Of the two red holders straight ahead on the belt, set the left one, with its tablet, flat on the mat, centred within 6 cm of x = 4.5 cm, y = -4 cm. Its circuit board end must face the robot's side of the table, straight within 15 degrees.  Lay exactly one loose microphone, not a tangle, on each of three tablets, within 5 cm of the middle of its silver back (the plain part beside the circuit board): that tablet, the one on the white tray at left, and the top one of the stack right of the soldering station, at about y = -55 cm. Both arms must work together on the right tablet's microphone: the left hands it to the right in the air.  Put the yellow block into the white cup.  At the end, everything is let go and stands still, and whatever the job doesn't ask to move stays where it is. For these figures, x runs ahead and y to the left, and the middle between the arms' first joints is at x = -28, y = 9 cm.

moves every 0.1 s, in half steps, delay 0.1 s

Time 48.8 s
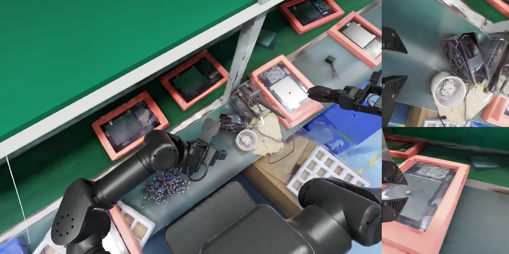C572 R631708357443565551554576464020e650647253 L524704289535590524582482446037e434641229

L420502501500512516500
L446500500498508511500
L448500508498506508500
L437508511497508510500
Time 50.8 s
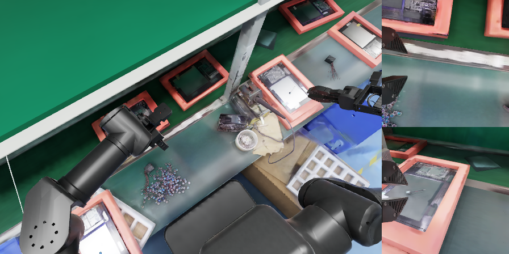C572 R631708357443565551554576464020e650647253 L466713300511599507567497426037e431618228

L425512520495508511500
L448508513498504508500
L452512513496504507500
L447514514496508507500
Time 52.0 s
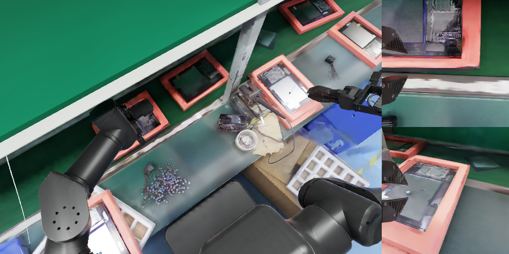C572 R631708357443565551554576464020e650647253 L442721307501600501560500420037e435622232

L495514501
L493514503499502502500e500522500
L496510502e500522500
L504508500
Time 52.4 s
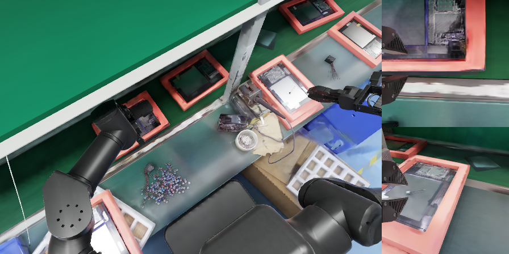C572 R631708357443565551554576464020e650647253 L441723307499600500558501419037e435625232

hold
hold
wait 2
L493508496
L492516493
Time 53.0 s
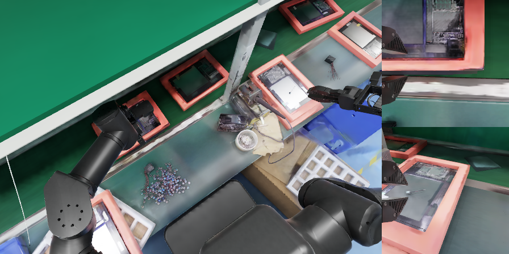C572 R631708357443565551554576464020e650647253 L441724307500600500559500419037e435626232

L492520493
L494516494
L495516497
L498516499
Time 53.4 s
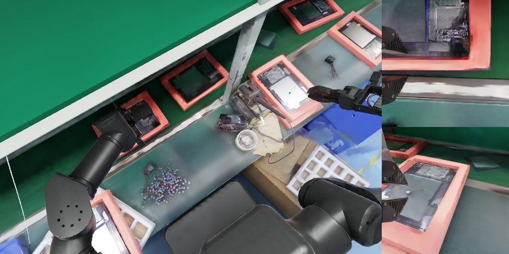C572 R631708357443565551554576464020e650647253 L440727306500600500559500419037e435628231

L500514500
L502510501
L503510502e499518497
L503506502500502500463e499516497
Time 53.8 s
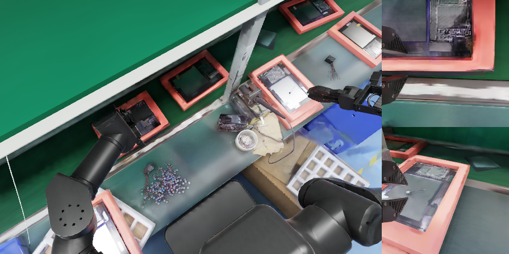C572 R631708357443565551554576464020e650647253 L439729306500600500559500419037e435629231

L505504499501500498463
L500500500500500500472
L499500502500500500482
L501500503500500500482
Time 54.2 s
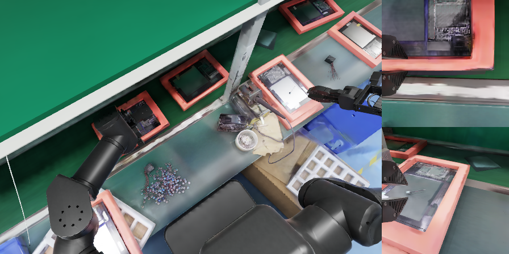C572 R631708357443565551554576464020e650647253 L440730306500600500559500419019e434631231

L501500503502500501482
hold
hold
hold
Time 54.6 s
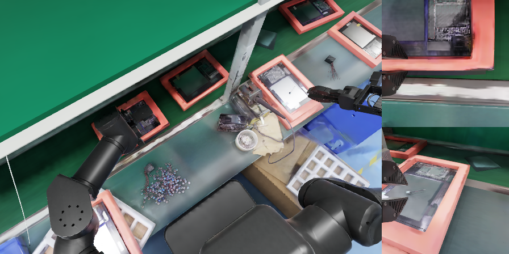C572 R631708357443565551554576464020e650647253 L439730306500600500559501419019e434631231

hold
L503476499
L505452496500502500490
L517436475500512500490
L531434453502520501490
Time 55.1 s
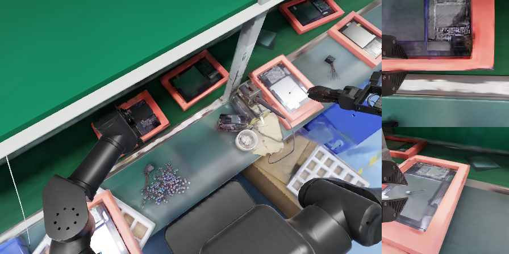C572 R631708357443565551554576464020e650647253 L441725304500600500557500418019e432628229

L542454439500528500490
L541470441500534500490
L526486457500526500490e475490471
L518490462502526501490e479494473
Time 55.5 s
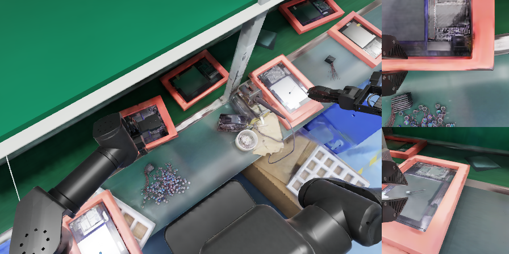C572 R631708357443565551554576464020e650647253 L448718293500600500540500409019e425620222

L521494461502532501490
L525496455500538500490
L521496454500540500490
L519496458500538500490
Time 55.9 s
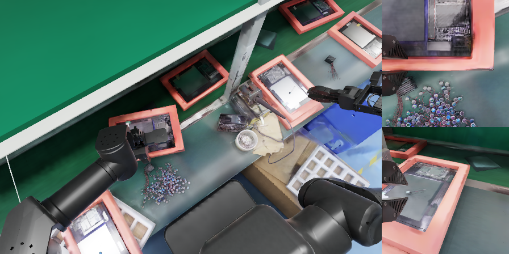C572 R631708357443565551554576464020e650647253 L453717285500600501518500402019e421618217

L523496462499538502490
L526498469499538502490
L529498475500538500490e495498492
L529498480500538500490e496500495
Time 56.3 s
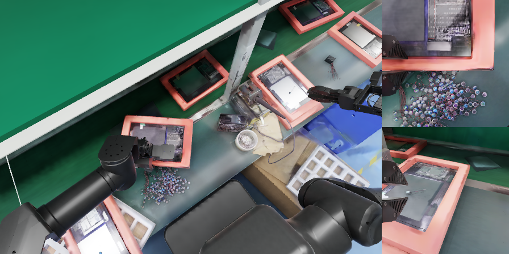C572 R631708357443565551554576464020e650647253 L458717278500600500490500401019e420615214

L531498484500538500490
L533498485500538500490
L533496487500538500490
L536496487500540500490
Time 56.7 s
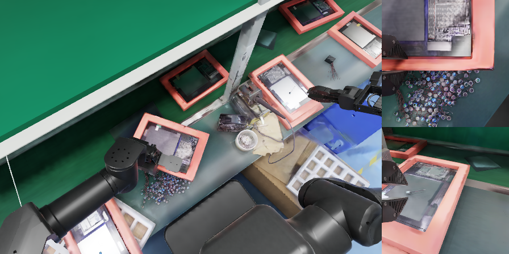C572 R631708357443565551554576464020e650647253 L464717274500600500463500407019e420615214

L538498491502540501490
L548498494502538501490
L555498498500538500490
L562498502500540500490
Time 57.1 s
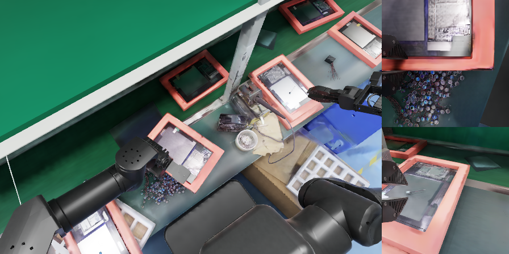C572 R631708357443565551554576464020e650647253 L473717272500600500439500421019e423614218

L564500506500538500490
L566510510500530500490e533526541
L560518513502522501490e531534538
L552522511500516500490
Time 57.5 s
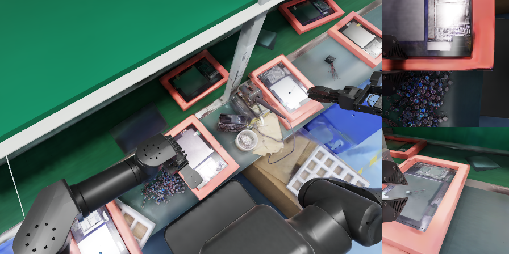C572 R631708357443565551554576464020e650647253 L486718274500600500422500438019e429616226

L534512506500510500490
L519516507
L512520507500502500490e506532506
L513522506e504536505
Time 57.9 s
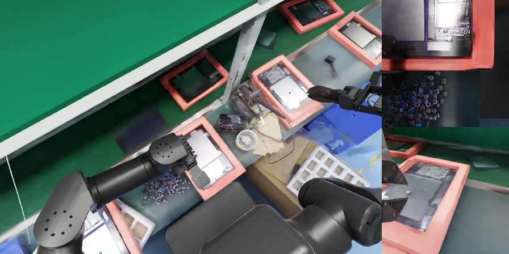C572 R631708357443565551554576464020e650647253 L492722275499600500418500443019e433620230

L512518503501502498490
L510512503
L508512502
L503514502
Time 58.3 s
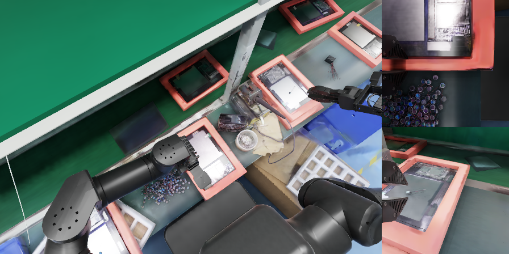C572 R631708357443565551554576464020e650647253 L493726275500600501417500444019e434625231

L501510503e498526496
L501508503e496530495
L502508501
L502504501498500499515
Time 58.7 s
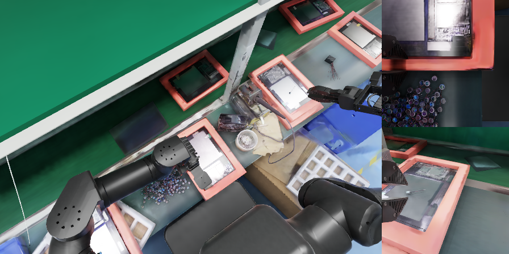C572 R631708357443565551554576464020e650647253 L494728275500600501417500444019e434628230

L499500502500500500515
L499500502500500500513
L500500500500500500506
hold
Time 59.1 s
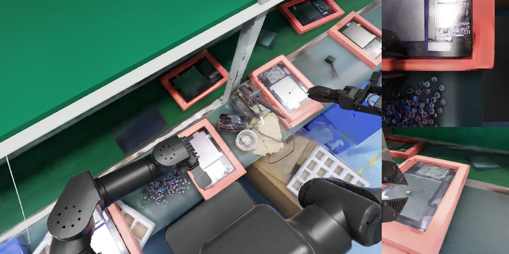C572 R631708357443565551554576464020e650647253 L494729275500600500417500444031e433629230

hold
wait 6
L495472497
L489446495
L464456490502502501500
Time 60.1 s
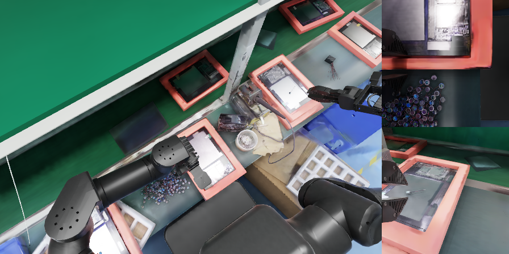C572 R631708357443565551554576464020e650647253 L493725275500600500417500444032e432628229

L442482476500506500500
L428496468500506500500e454500449
L451498480e469504462
L457500479498504499483
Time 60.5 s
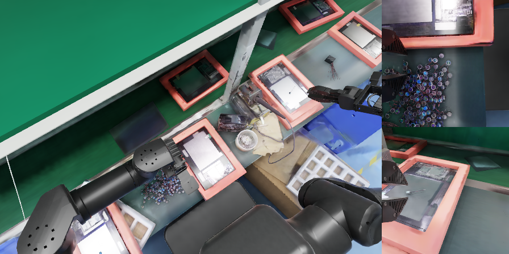C572 R631708357443565551554576464020e650647253 L482721271500600501416500446032e425624222

L447502472498506499483
L429502471499504502487
L452502478499504502495
L452502478
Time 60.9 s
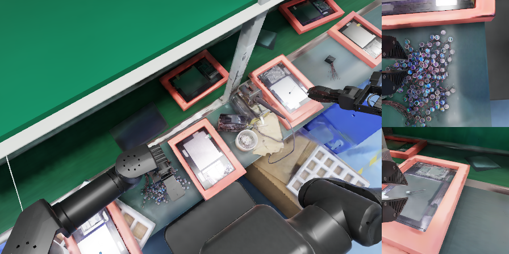C572 R631708357443565551554576464020e650647253 L472721266500600500414500449017e419624214

L441502474500506500500e473504451
L428504468e470506445
L452504478
L454502479500504500500
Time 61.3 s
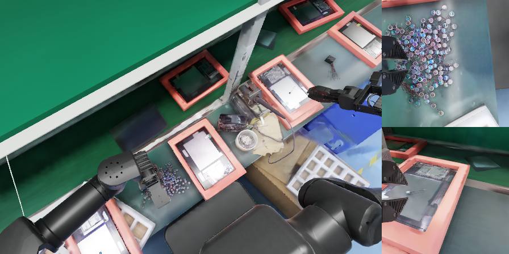C572 R631708357443565551554576464020e650647253 L461722261500600500412500452016e415624205

L448502478500506500500
L444502477
L455502482500502500500
L466502486
